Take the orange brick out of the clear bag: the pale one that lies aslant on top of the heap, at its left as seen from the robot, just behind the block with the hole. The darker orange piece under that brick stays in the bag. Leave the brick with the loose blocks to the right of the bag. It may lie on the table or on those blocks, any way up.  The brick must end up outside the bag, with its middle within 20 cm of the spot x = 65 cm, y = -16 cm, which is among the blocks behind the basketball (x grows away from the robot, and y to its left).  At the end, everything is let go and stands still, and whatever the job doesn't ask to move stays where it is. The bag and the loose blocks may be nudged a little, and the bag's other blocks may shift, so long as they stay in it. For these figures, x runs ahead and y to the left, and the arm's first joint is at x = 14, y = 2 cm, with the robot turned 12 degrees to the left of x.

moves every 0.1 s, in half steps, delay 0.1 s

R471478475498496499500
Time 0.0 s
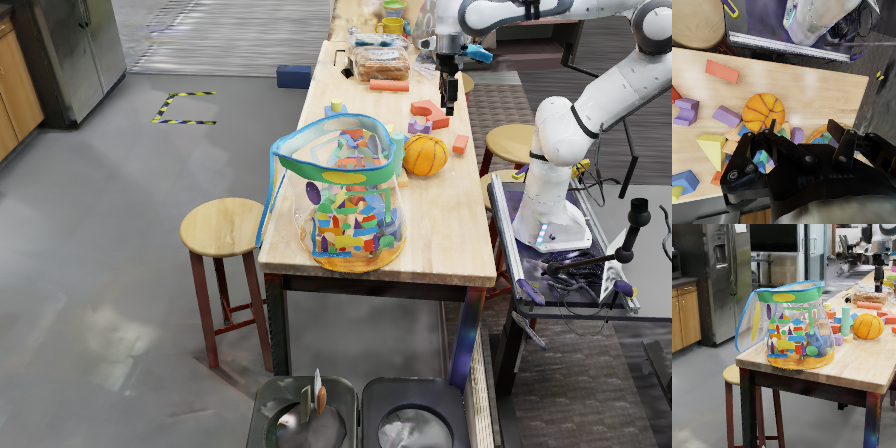C538 R577696617502597477499477403088e685619585

R442454449495494496500
R415432429493492495495
R401418420493490491495
R398414418491490488494
R397414420491490488500
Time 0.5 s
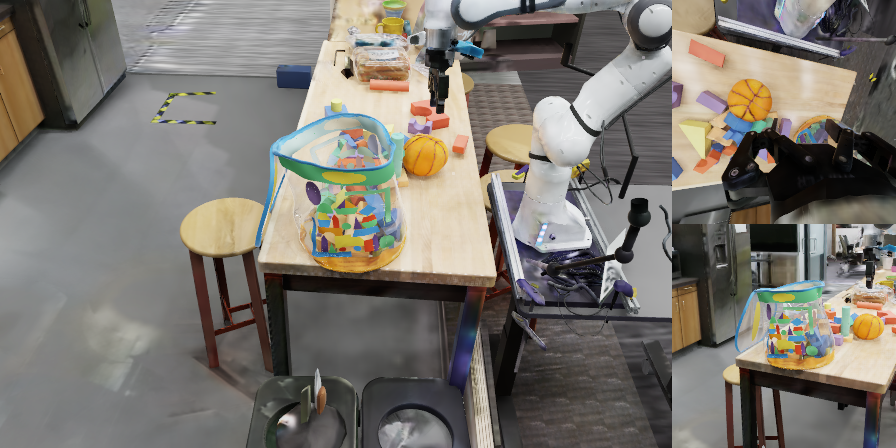C538 R567689607503597474504474404082e679616588

R405424432491492488500
R415432440492492487500
R423438447492492487500
R426442446491492488494
R426446446491492488494
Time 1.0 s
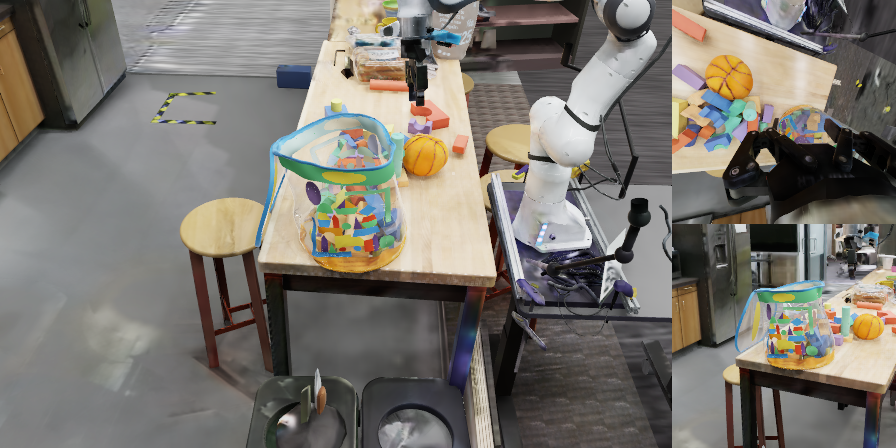C538 R551677594508595470510469405079e663611591

R427448444491492488500
R424452441491492488500
R420458439493492489500
R420462439493494489500
R419468437493494489496
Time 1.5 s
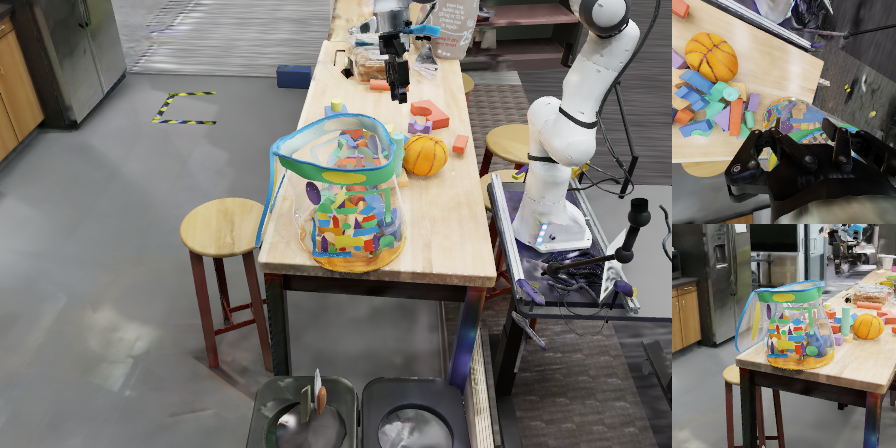C538 R539671583513593466514464408074e648609590

R419472437495494492500
R418474439495494492500
R419480437495494492500
R417484436495496492500
R417488436495496492500
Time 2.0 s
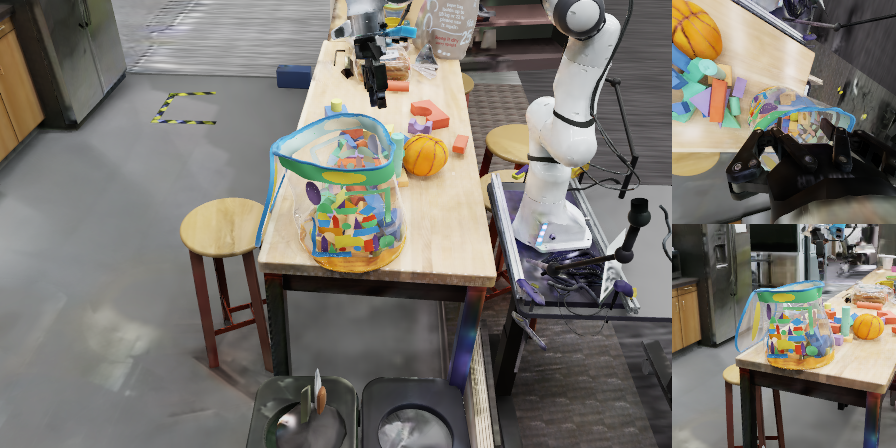C538 R525668571517591463517460410070e632610588

R419496437496496492500
R419500437496494492500
R424502441496494492500
R439498457496496492500
R447498464498498493494
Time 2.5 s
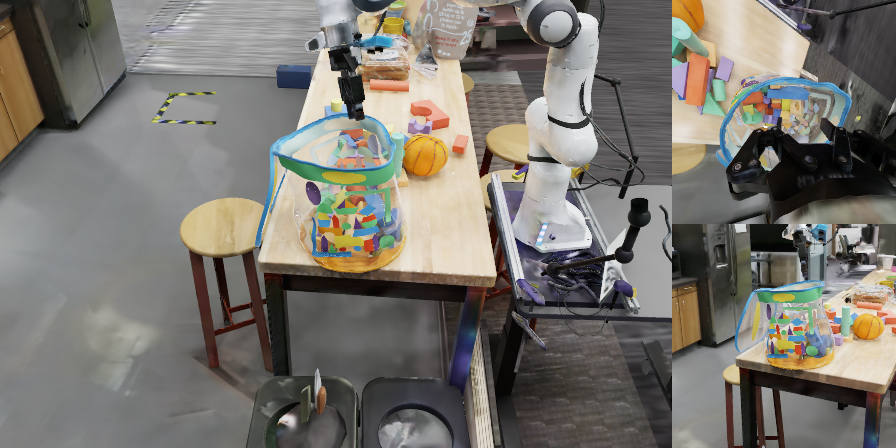C538 R511671559520590461520458412070e617614584

R456496469498498493494
R460494471498498495495
R465492473498498495500
R471492475
R476492479
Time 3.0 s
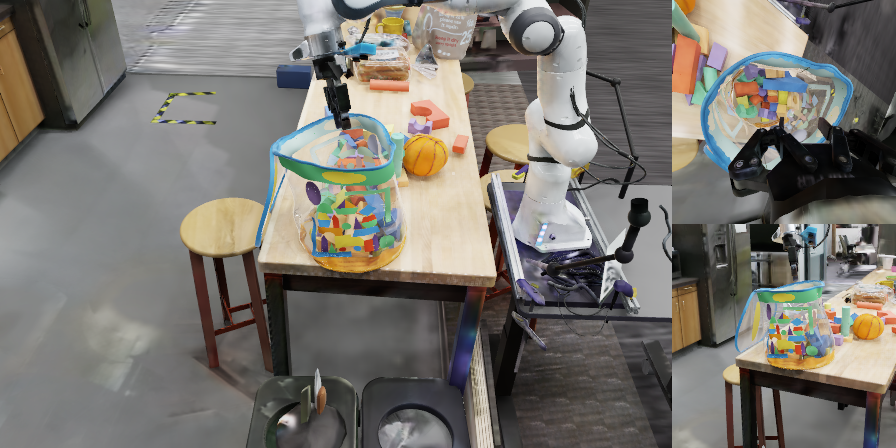C538 R504673554522589461521456413063e608618582

R479490482
R481490482498500495500
R481490482
R483492483
R486492486
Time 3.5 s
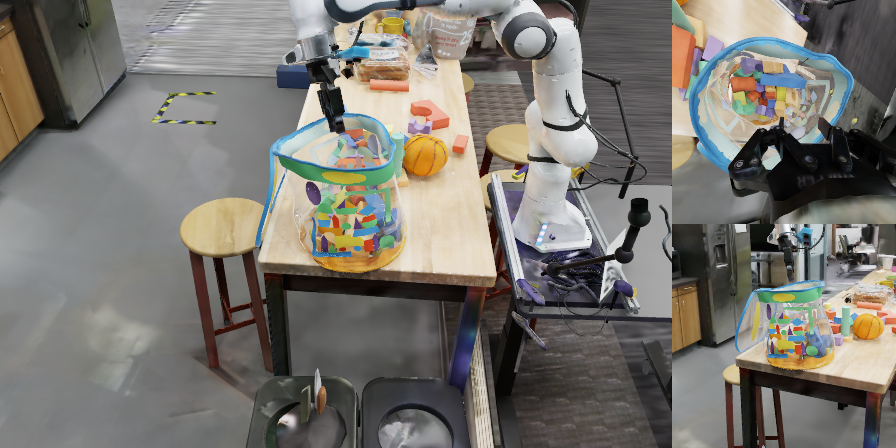C538 R501674551523589460522456413063e604620581

R491490490
R494486494
R498484495
R498484495
R497488497
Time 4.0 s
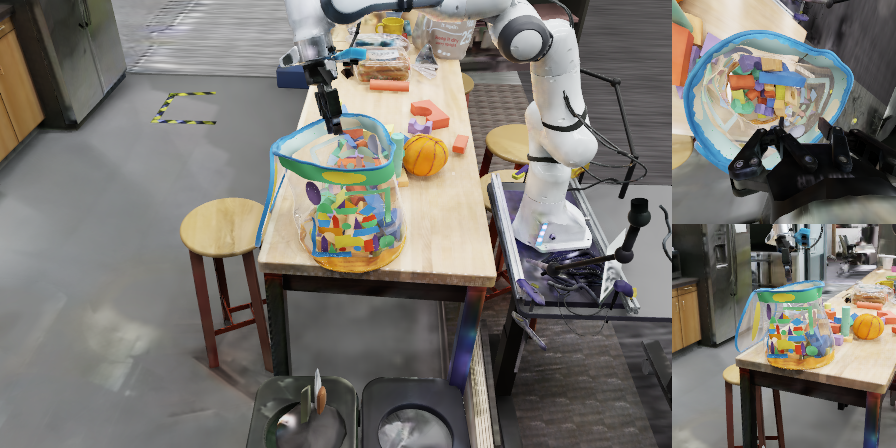C538 R500674550524589460521455413063e602621581

R496494499
hold
hold
hold
hold
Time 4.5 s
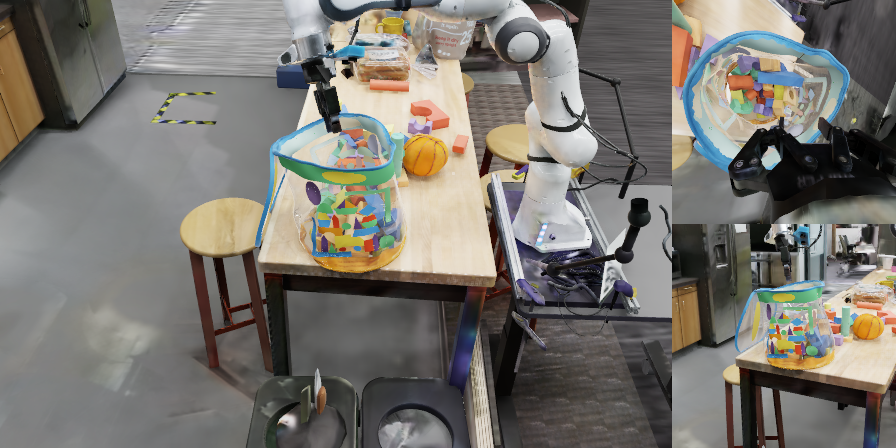C538 R499673550525588460520455413063e601622581

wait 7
R503528491
R505556481
R504584472499498502500
R502578475
R505584474500498506500
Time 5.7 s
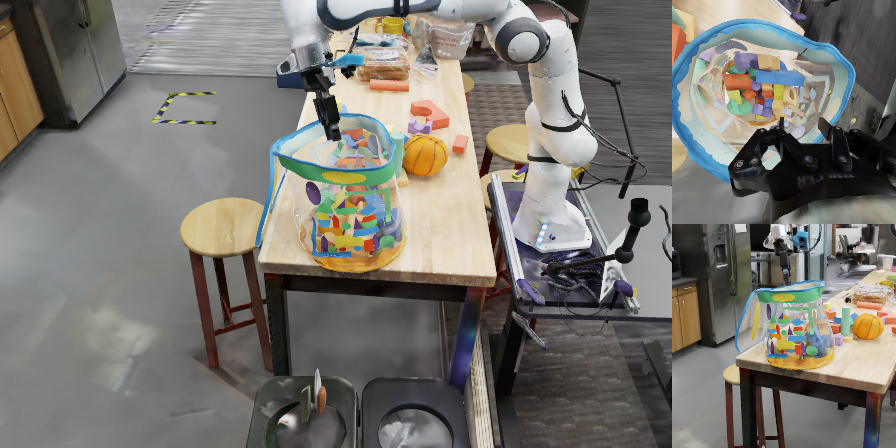C538 R499678547526588459520454413063e601622580

R506588477501498509500
R509596474501498509500
R514578479500496506500
R517578483500496506500
R514582486500496506500
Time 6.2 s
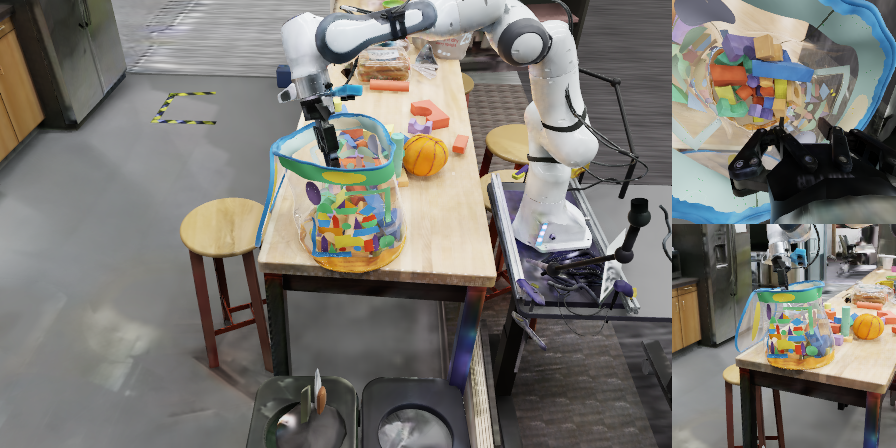C538 R499693542525588459520454413063e601622579

R514590486500498506500
R513578488500498506500
R512572490500498506500
R509564493500498506500
R508558495500496506500
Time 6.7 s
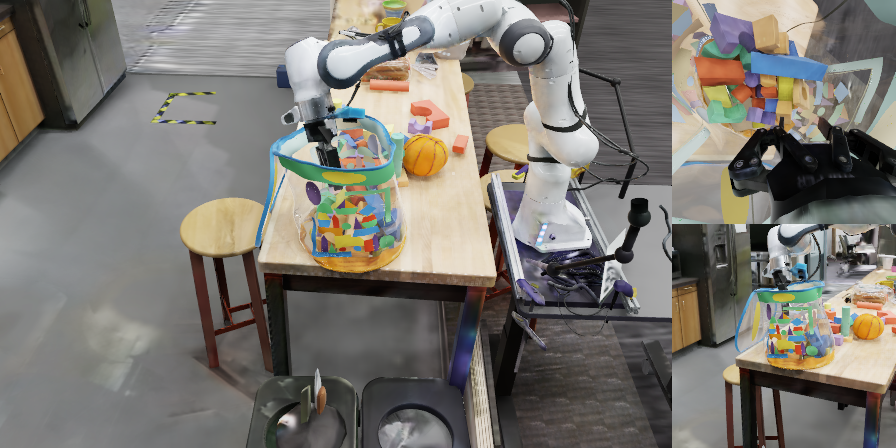C538 R500706540525588460520455413063e601622578

R508554496500496506500
R506548496500496506500
R505542498500498506500
R503536497500498506500
R505534498500496506500
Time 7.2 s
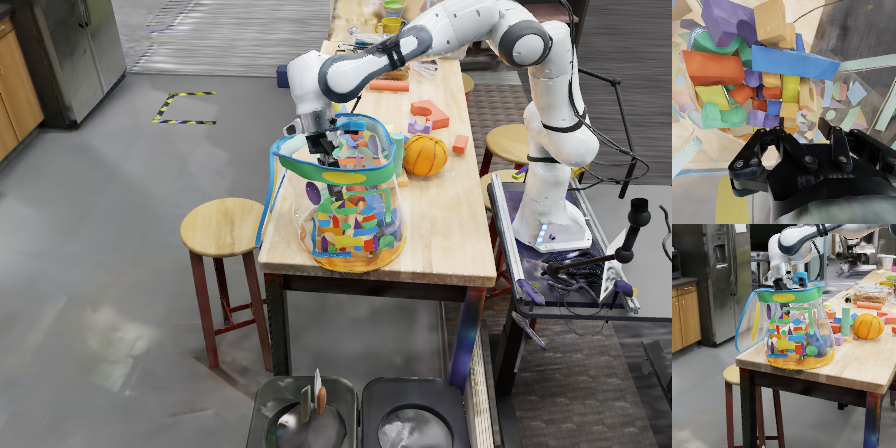C538 R501713539524588460520455413063e600623577

R505532498500496506500
R503534497500496506500
R503530497501496504500
R503524497
R503518499501498504500
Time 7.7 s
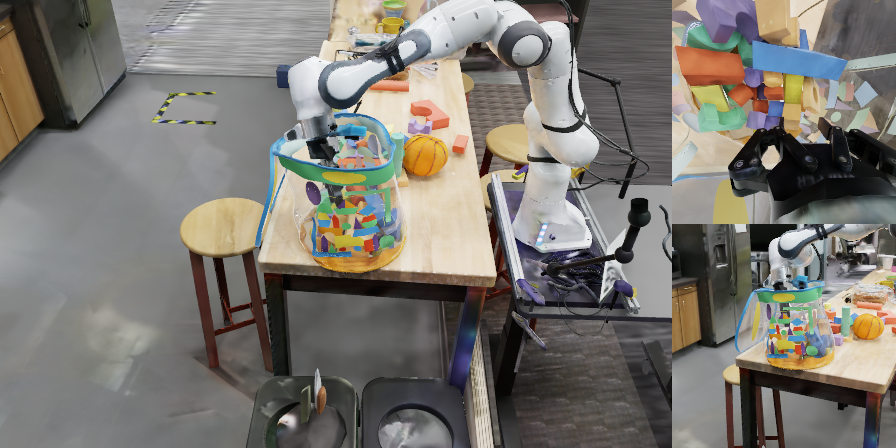C538 R501716539525588460520455413063e599623577

R503516499500498506500
R503514499500498506500
R504512499
R506506502
R505500504
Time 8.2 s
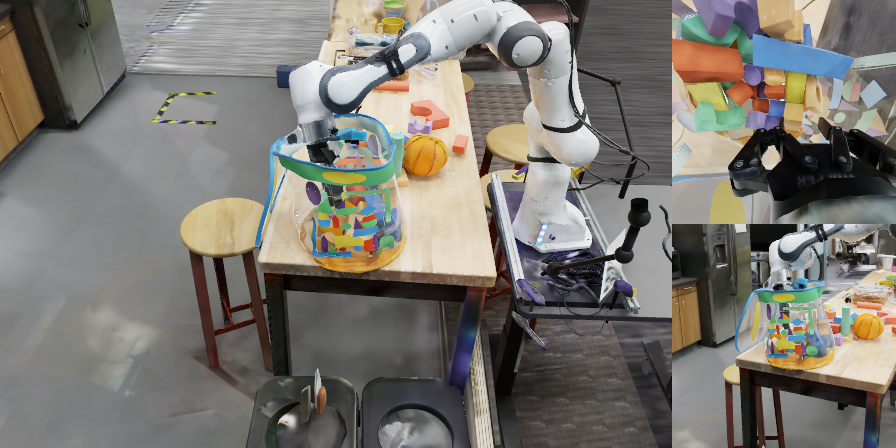C538 R501719538523588460522455413063e599623577

R505496504
R503494503
R504494501
R502496501
hold
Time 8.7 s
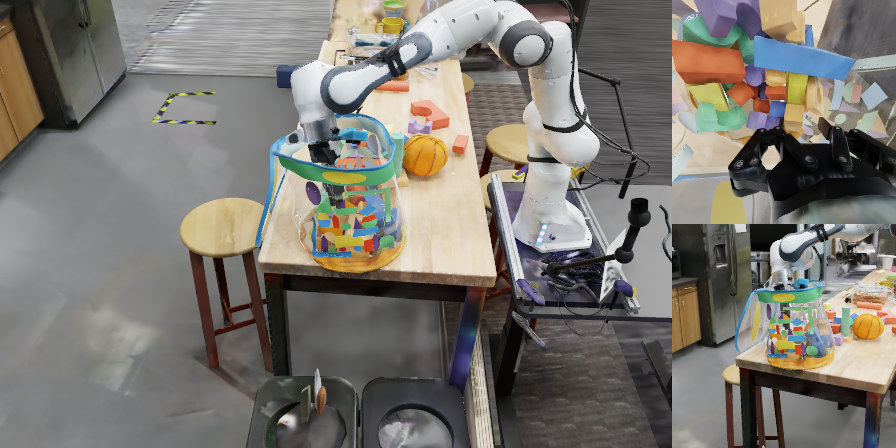C538 R501719539523589460522455413063e600623577

hold
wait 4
R499518496
R499532491
R502540488
R500542487
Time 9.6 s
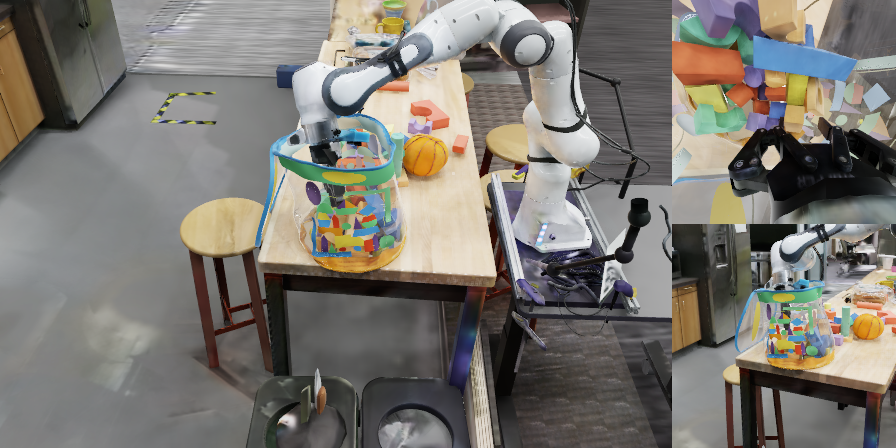C538 R502720538522589460522455413063e600622577

R498538489
R497532490
R496528492
R496522492
R495522492
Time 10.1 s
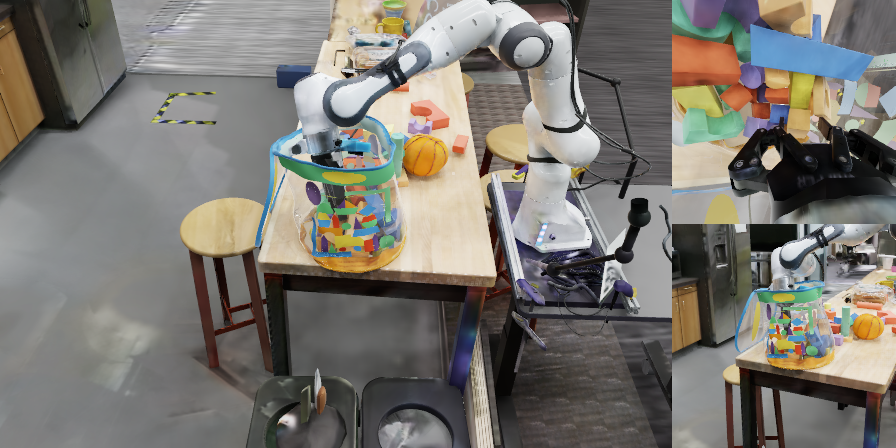C538 R503726537522589460522455413063e599623576

R495522492
R495522492
R496518492
R496514492
R496510494
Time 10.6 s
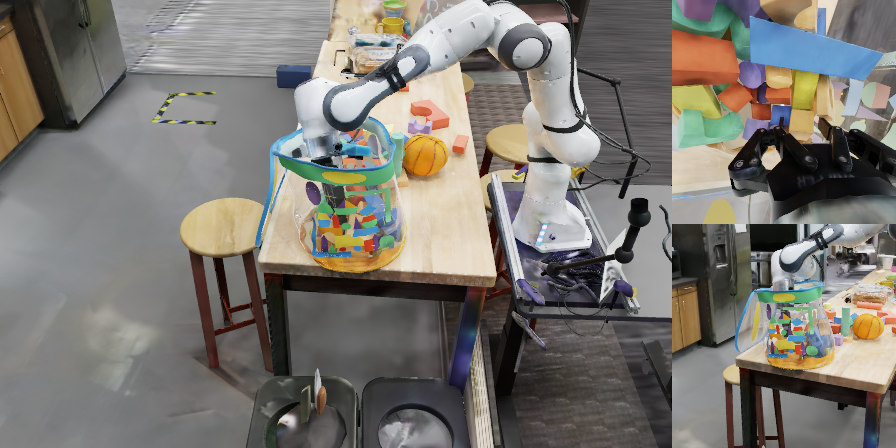C538 R503728537522589460522455413063e599624575

R496508494
R494506494500498500460
R496506494500498500460
R495504496500498500460
R496504499498498499460
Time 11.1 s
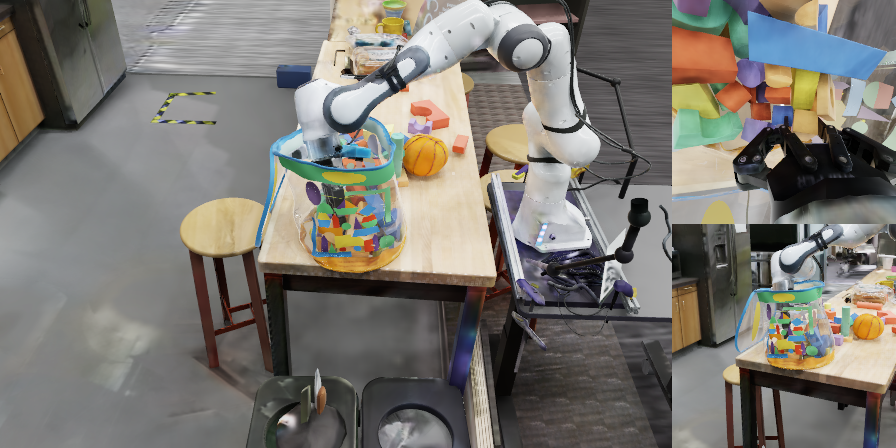C538 R503729536522589460522455413044e598624575

R496502499498500499461
R496502501501500498470
R495502502501500498472
R495502502501500498472
R495502502501500498472
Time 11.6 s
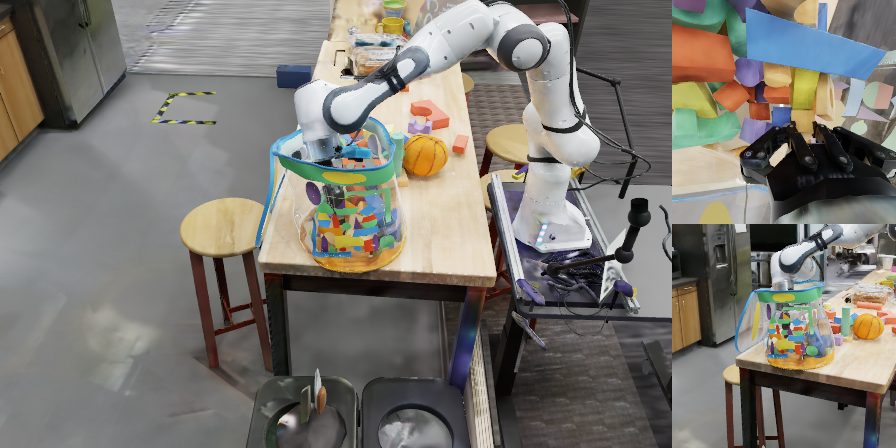C538 R503729535522589459523455414028e598624575

R497502503
hold
hold
hold
hold
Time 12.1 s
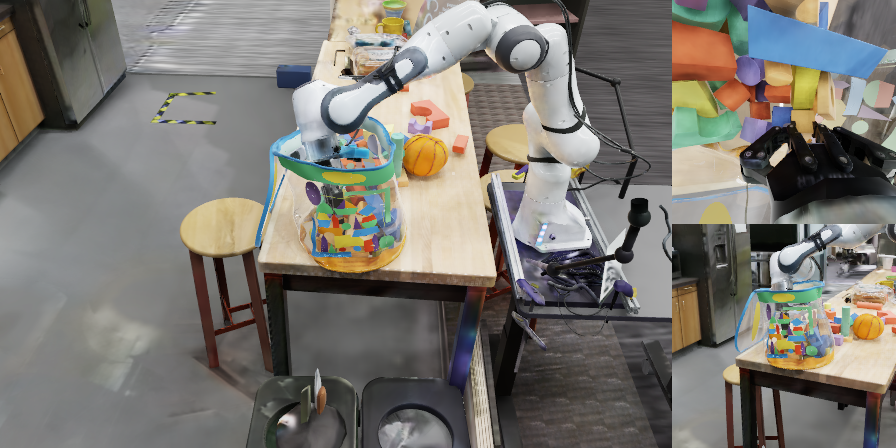C538 R502729536523588459522455414028e597625575

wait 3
R498452512
R496406522
R493362525
R495330526
R506318530
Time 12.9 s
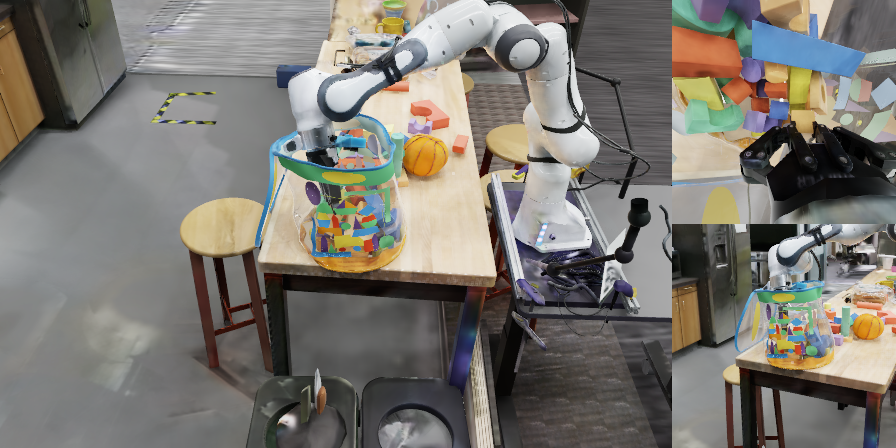C538 R500720537523588459523454414028e598624576

R515320535
R522328544
R525334549
R528340559
R528344563
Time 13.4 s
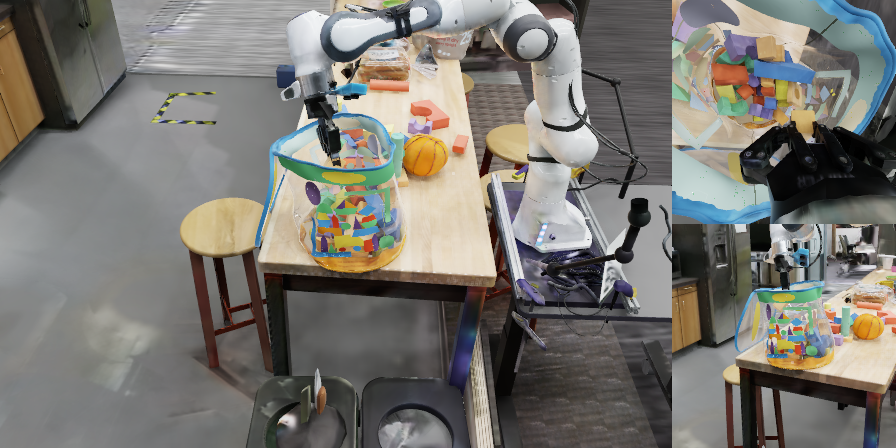C538 R500689544523588459523454414028e604620580

R532360582504502501490
R535372598
R535406602505504508490
R534434601505504515490
R536454596506504519490
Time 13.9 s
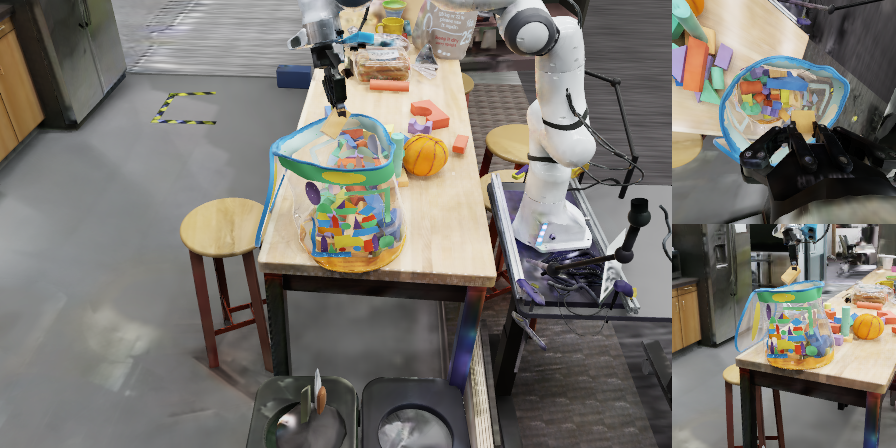C538 R503667561520590460521457412028e608618584

R538470567505500517490
R541484564505500517490
R541492570504500518490
R543498581504502518490
R540498565501500515490
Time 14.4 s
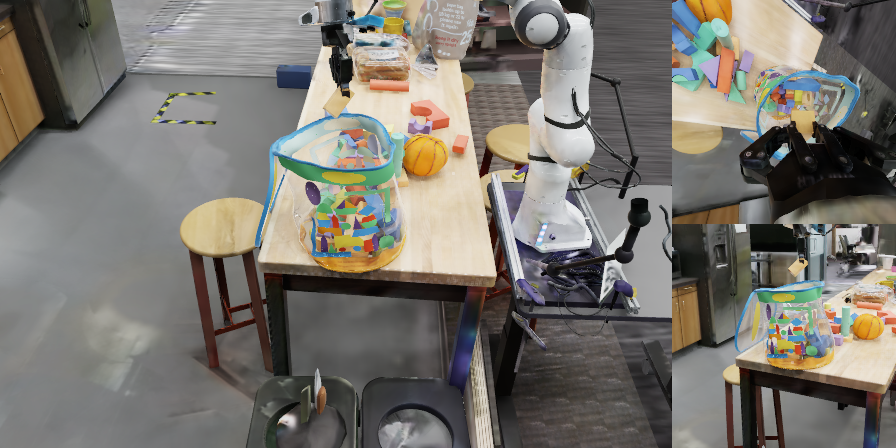C538 R505662576511593465522463410028e615615587

R541500568501500515490
R542502573502500518490
R543504581502500518490
R541502564501500515490
R540506565501500515490
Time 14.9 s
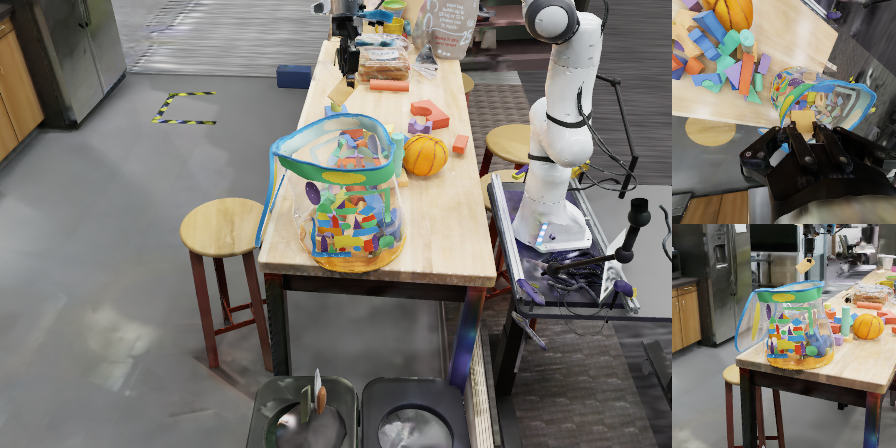C538 R509663592504594467523467408028e622612589

R539510569503500516490
R540514578502500518490
R538512560501500515490
R539516563501500515490
R538518567502500518490
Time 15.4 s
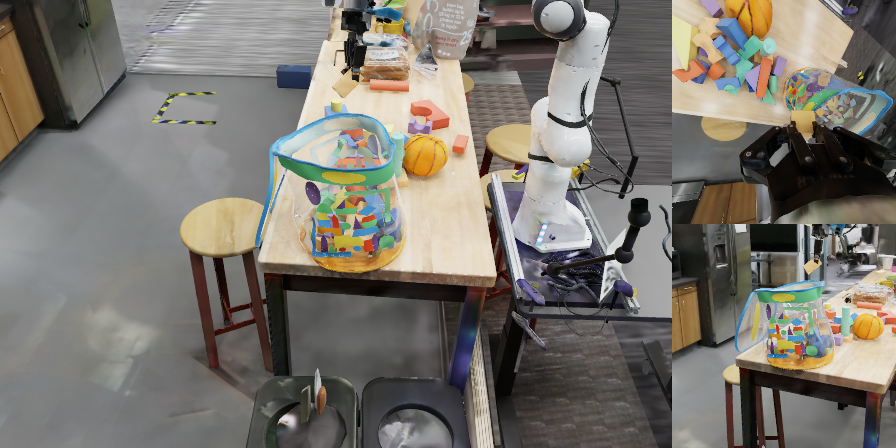C538 R511665605497595468523470407028e627611591

R539524576504500518490
R537518558503498516490
R538522558502498518490
R536526560503500520490
R537532569505500523490
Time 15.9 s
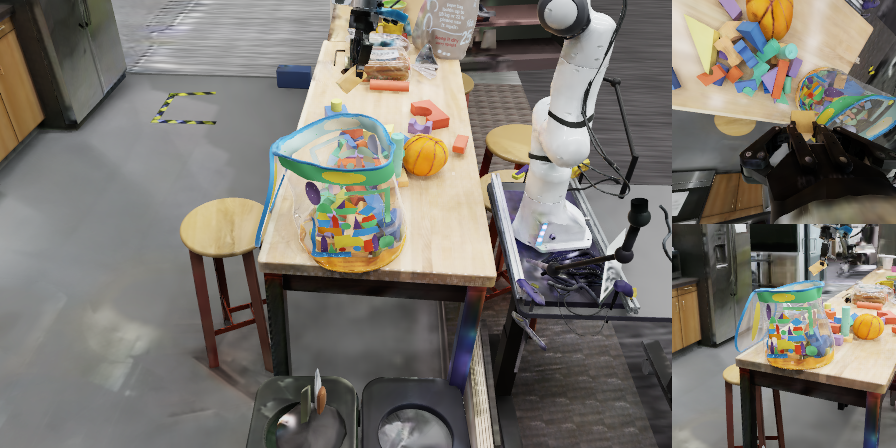C538 R514669620489595471523474406028e632610592

R536526553504500518490
R538528554504500518490
R537532556504500518490
R536538564505500521490
R534532548503500516490
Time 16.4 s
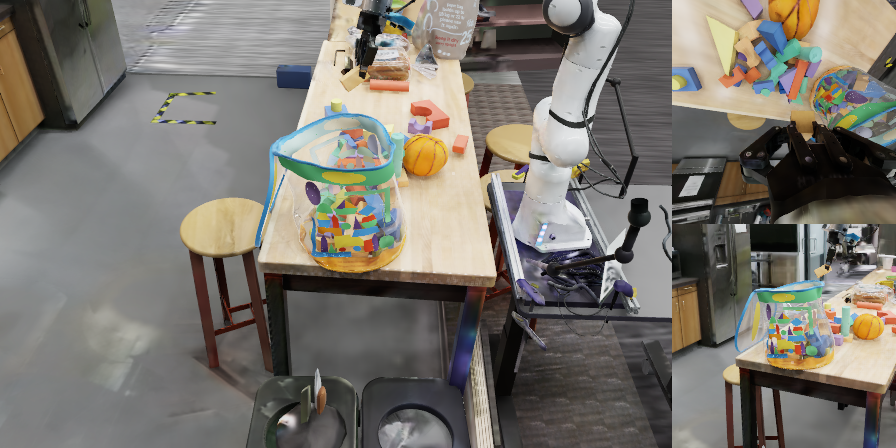C538 R517675633481595475522479405028e636610593

R536532549503500516490
R532532552502498518490
R531536560501500520490
R529530544500500517490
R526532546500500517490
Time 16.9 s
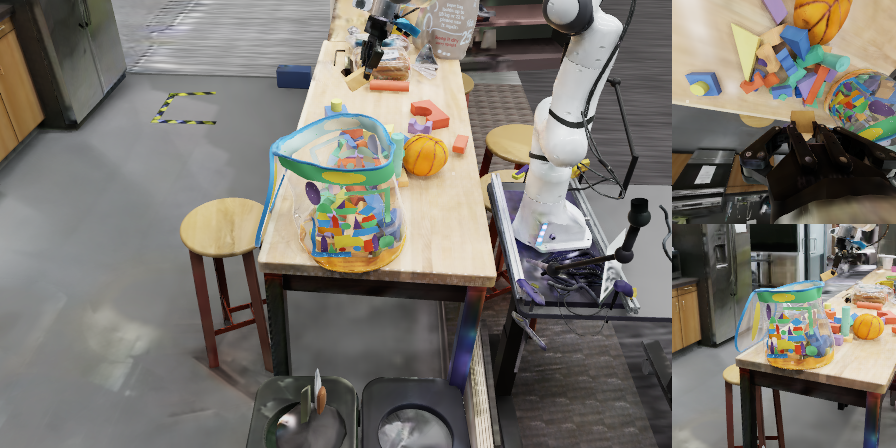C538 R521683648473594480522485404028e638610595

R523534549500500519490
R521538559500500519490
R519532547498500516490
R518536551500500517490
R514538556500500517490
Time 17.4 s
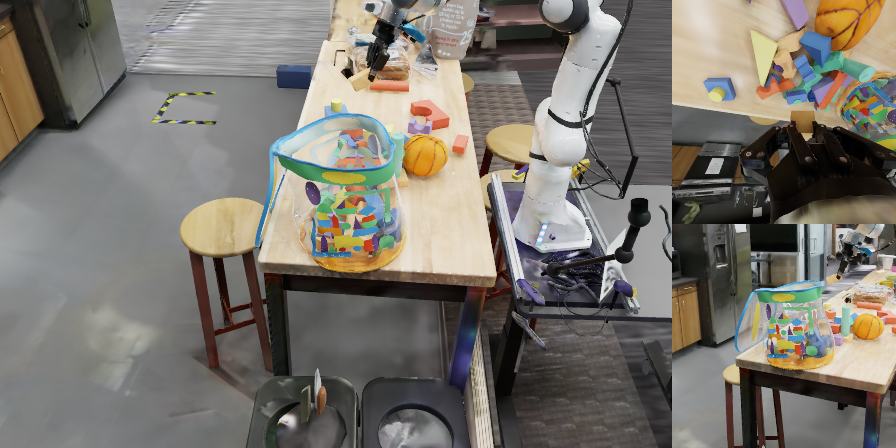C538 R524688659467593481521488403028e638610596

R517544566501500520490
R515536552501500515490
R516538555501502515490
R515538559502502518490
R516540567504502518490
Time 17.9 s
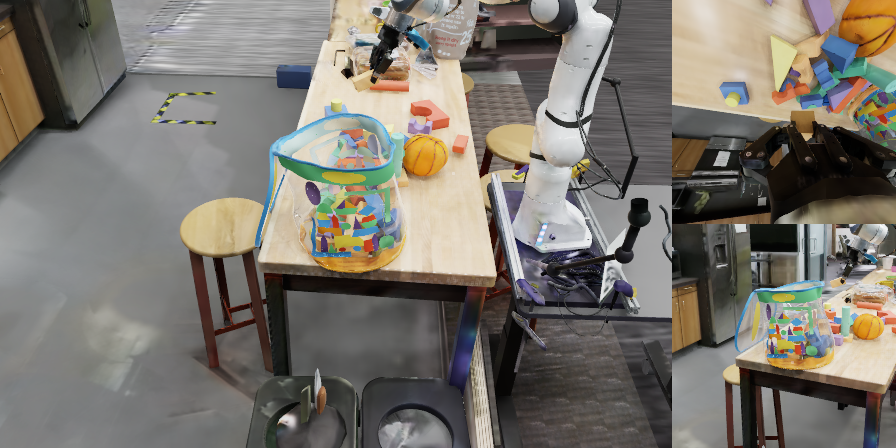C538 R527695673460590484520491402028e633611598

R516534555503502516490
R518536557503502516490
R514536562503502516490
R514538569505502517490
R512530562503502514490
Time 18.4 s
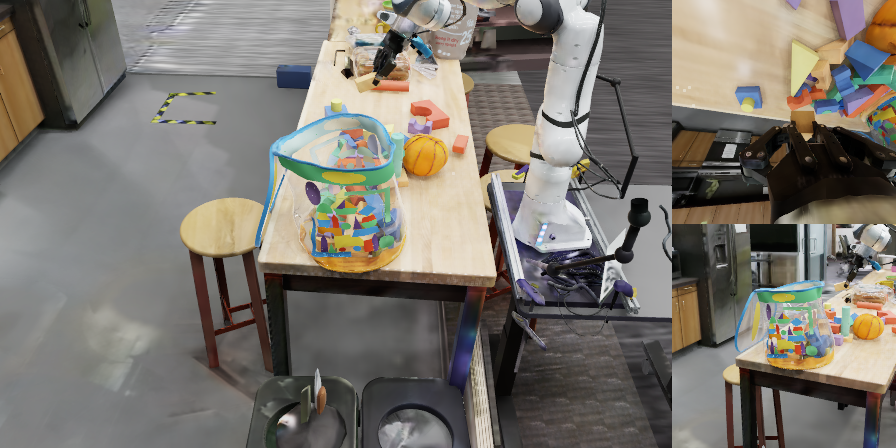C538 R530703684453587486519494402028e628612601

R509526558504502512490
R504520553504502512490
R504516548504500512490
R504512542505500510490
R504508536503500510490
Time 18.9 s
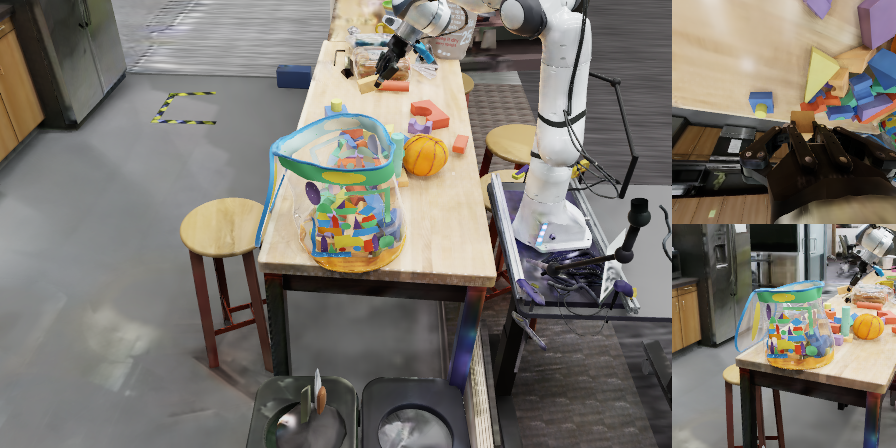C538 R532709694449585488518497402028e622615604

R504504529501500509490
R504502525501500509490
R505500521501500509490
R505498517501500509490
R505498517499500508490
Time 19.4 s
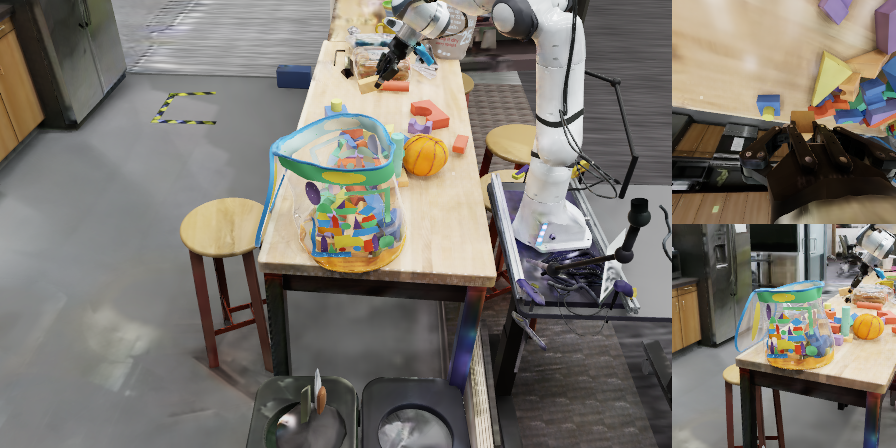C538 R532712700447584490518499402028e618616606

R504496512499500508490
R504494508499500508490
R503492503499500508490
R502490501500500506490
R503488499500498506490
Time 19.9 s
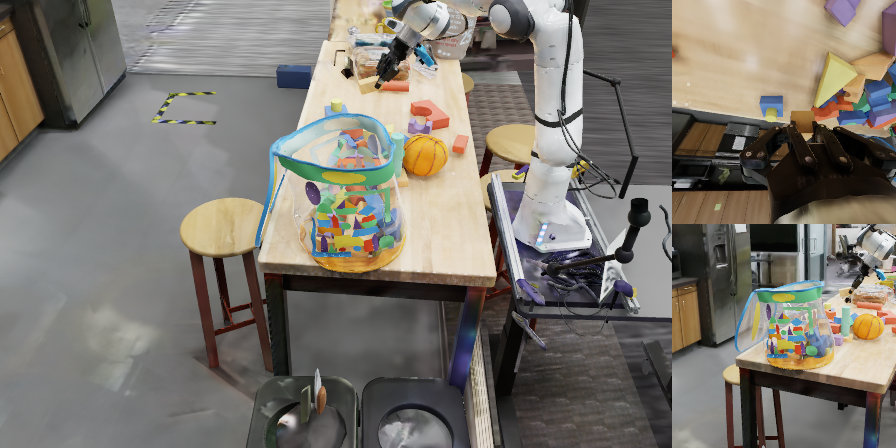C538 R533713701446584490517500401028e617617607

R503488499500498506490
R504490499
R505492498
R504494495
R502494494
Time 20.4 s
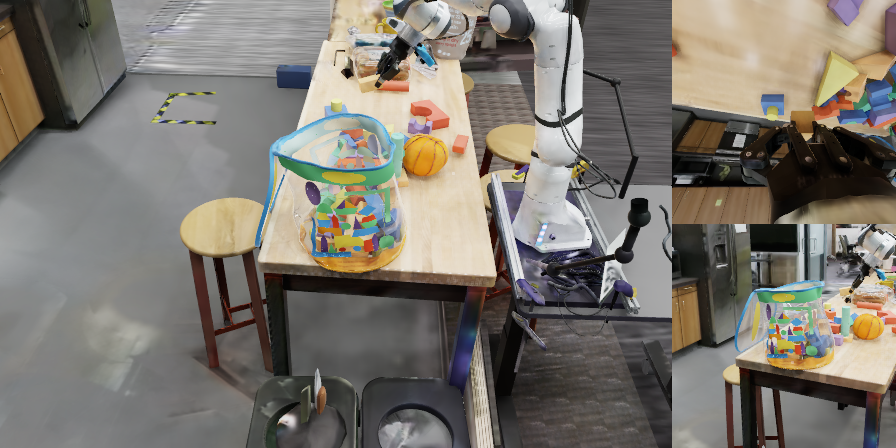C538 R533712702445583491518501402028e617617607

R500494494
R500496494
R501498496
R501500496
R501502496
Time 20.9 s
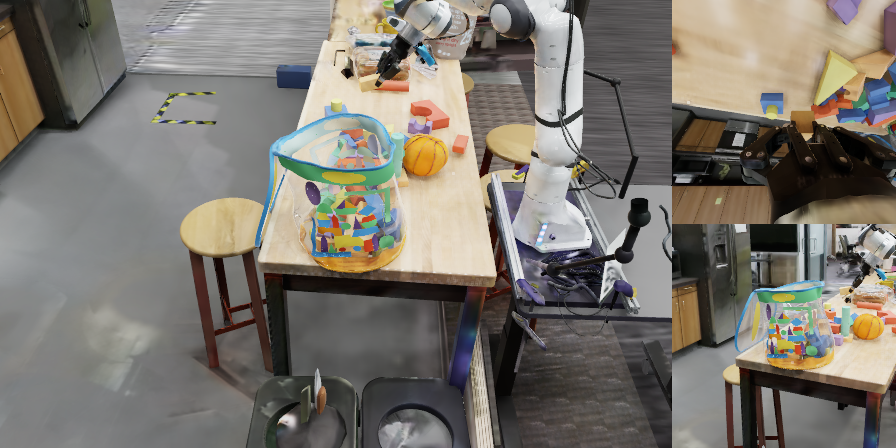C538 R533711702444582490518500402028e618617607

R501502496
R501502496
R501502496
R501502496
R501502496
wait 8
R499530496
R498560489
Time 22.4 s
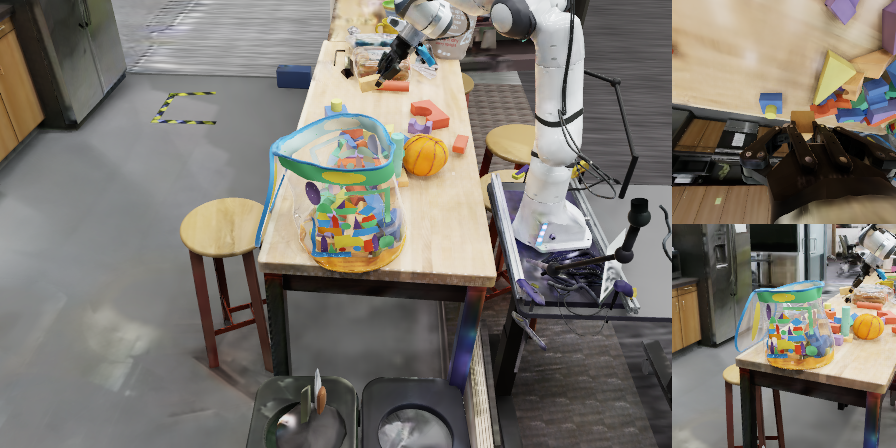C538 R533711701444582489518500402028e618617607

R495586485
R494572494
R494580498
R492584504
R492584504
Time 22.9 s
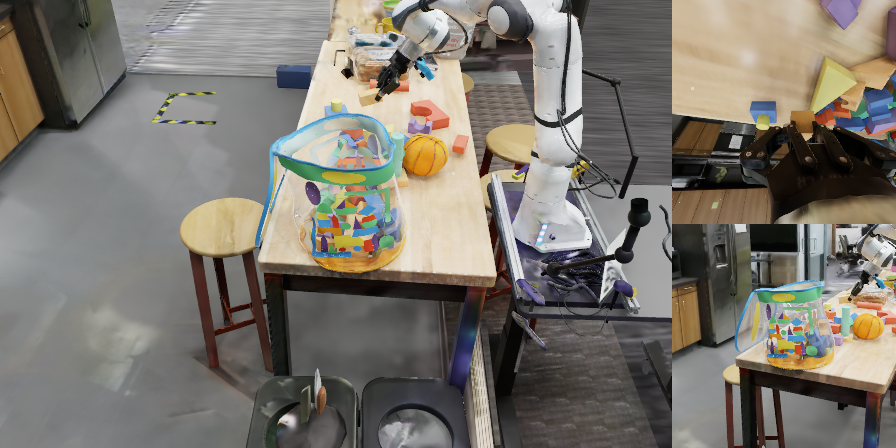C538 R533723696444582488519499402028e615618607

R495584507
R496576511
R498564516
R498544518
R499538521
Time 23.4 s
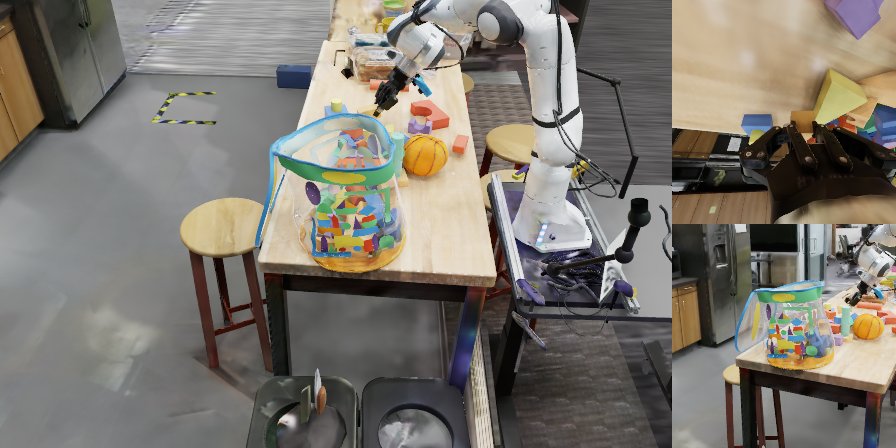C538 R532735694444582488519499402028e610621609

R497532520
R497532520
R497532520
R499534521
R499534521
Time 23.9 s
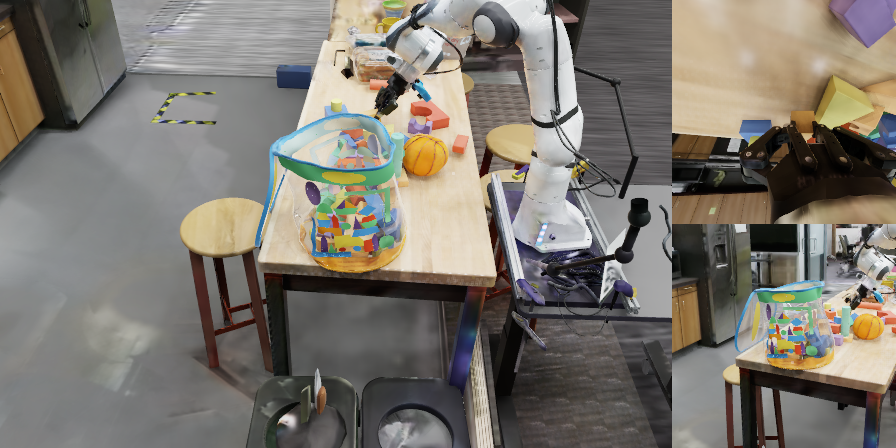C538 R532739694444582488519499402028e608622610

R499534521
R497526520
R497520520
R496514522
R496512522
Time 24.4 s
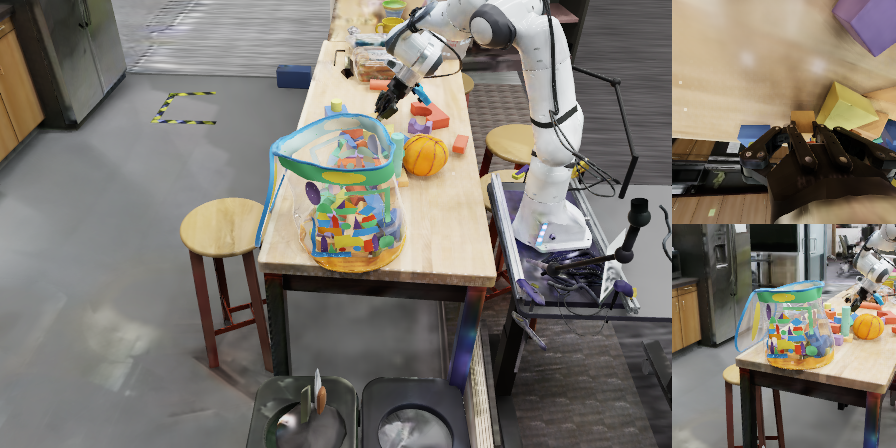C538 R532742694444582488519499402028e606624611

R496512522
R495510519
R495508515
R494504511
R494502506
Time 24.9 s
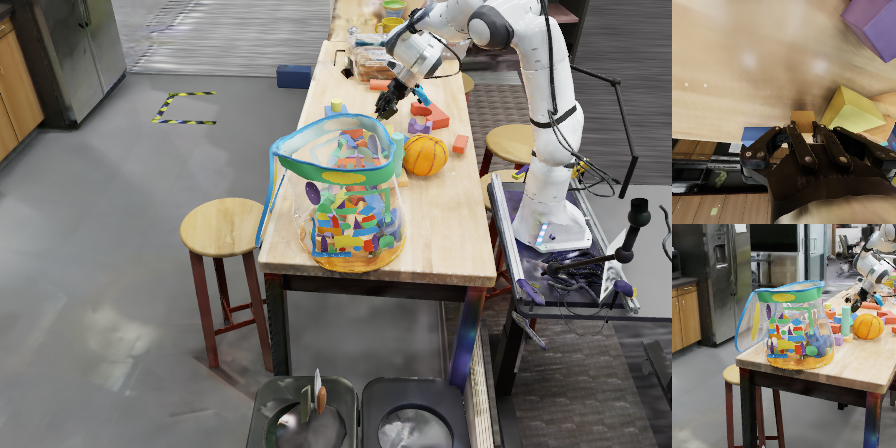C538 R532744696444582490518500402028e606624612

R497500503
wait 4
R501498496
R501498496
R501498496
R501498496
R501498496
R501498496498500499529
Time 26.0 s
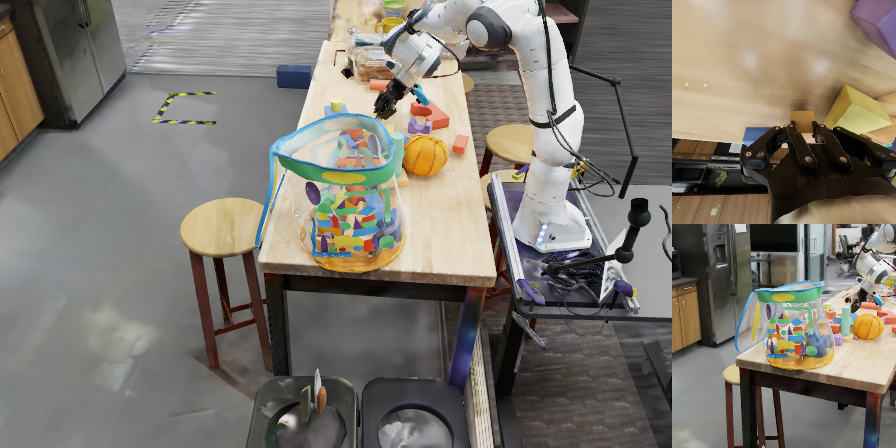C538 R532744697444582490518500402028e605625612

R501498496498500499529
R501498496498500499528
R501498496498500499520
R501498496498500499510
R501498496
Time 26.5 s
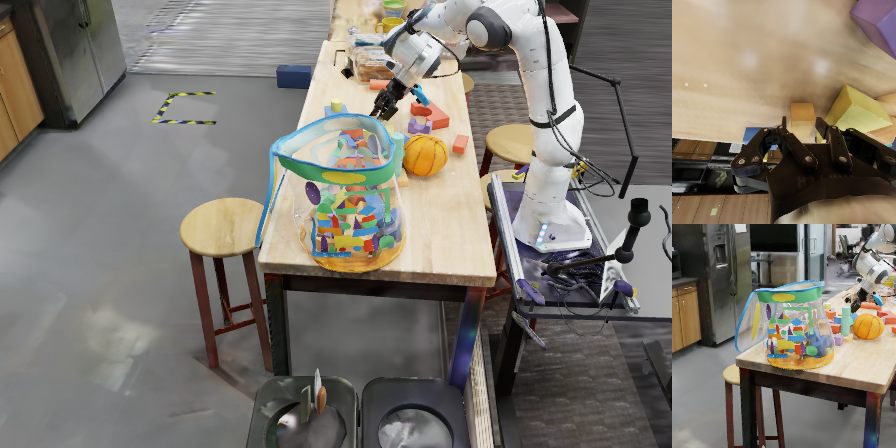C538 R532744697444582490518500402056e605625612

R501498496
R501498496
R501498496
R501498496
R501498496
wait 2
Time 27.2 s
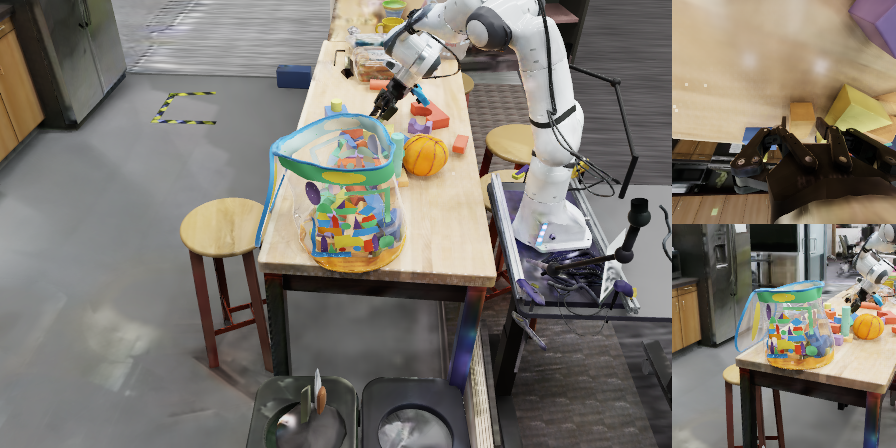C538 R531744697444582490518500402056e605625612

R510458502
R520418503
R528382506
R530360505
R532356499
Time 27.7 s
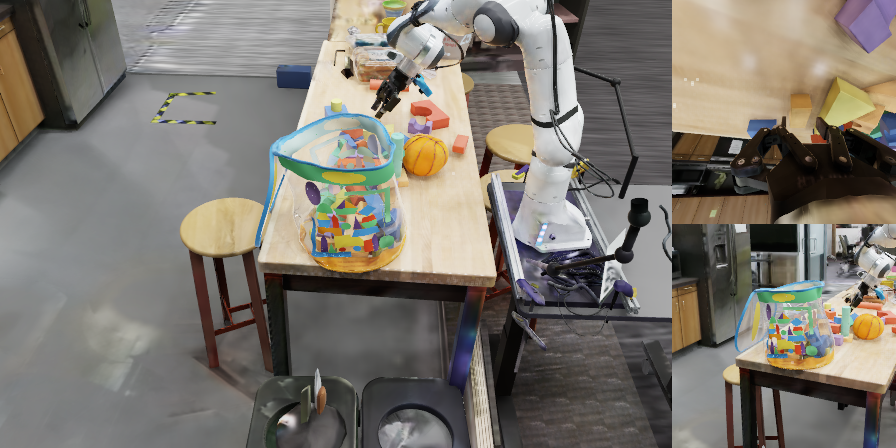C538 R534734698446583489518500402056e610622610

R532360493
R523408489
R511452487
R505492487
R500512489
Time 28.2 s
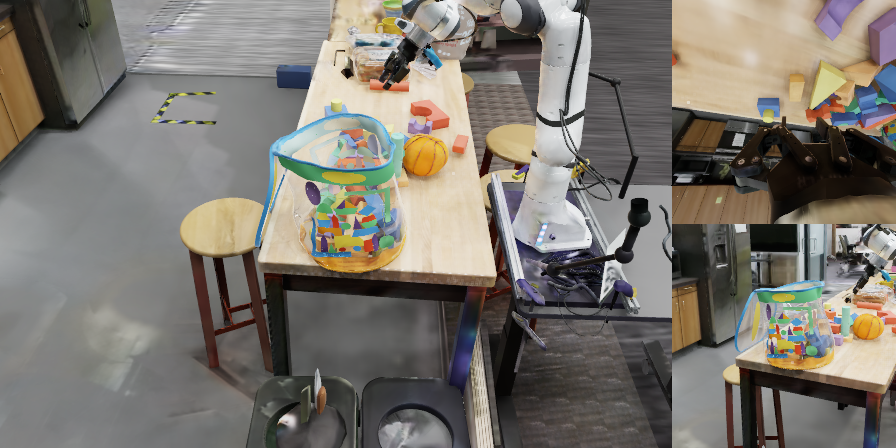C538 R539712699444582490518500402056e623615606

R498516493
R497512497
R497508501
R498506506
R499504508
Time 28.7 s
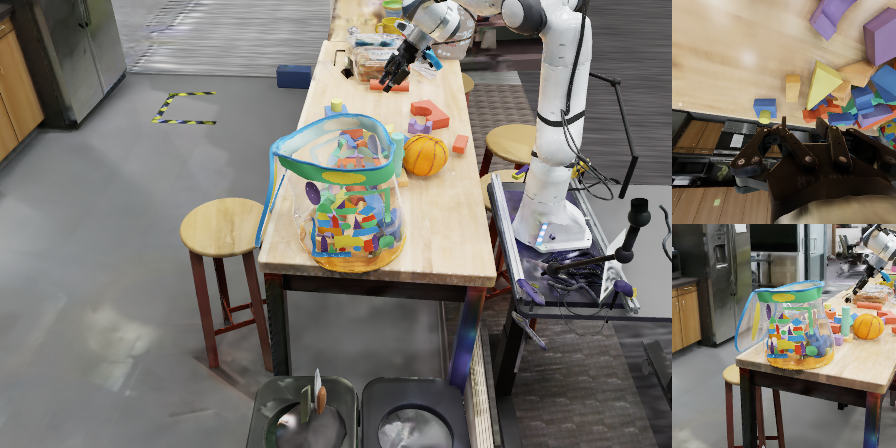C538 R539713697444582488518499402056e624614605

R499504508
R499502508
R498502506
R496500505
R497498503
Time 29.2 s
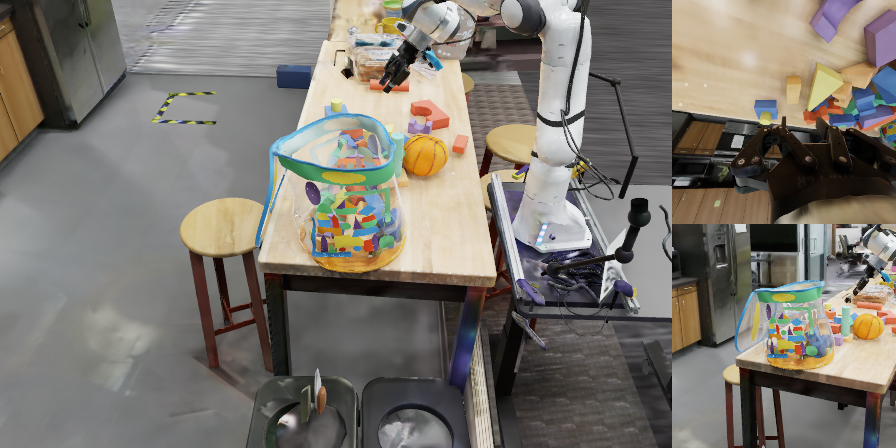C538 R539714697445583489518499402056e623615606

R497498503
hold
hold
hold
hold
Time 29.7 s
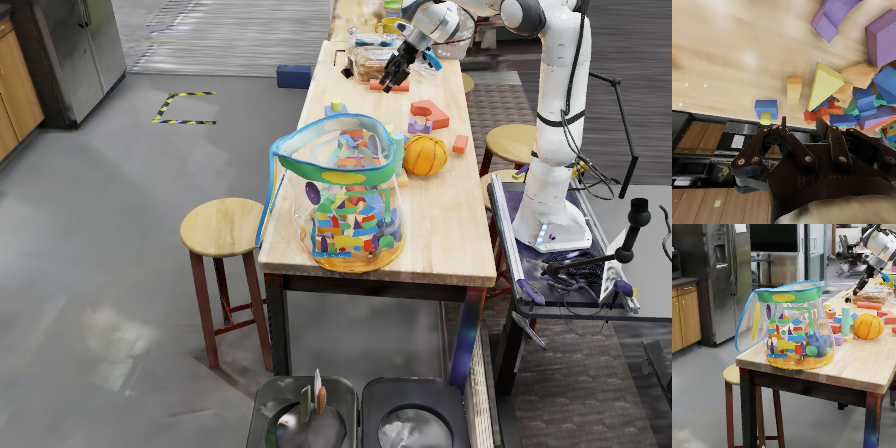C538 R539714698445583489518499402056e623615605

hold
hold
hold
hold
hold
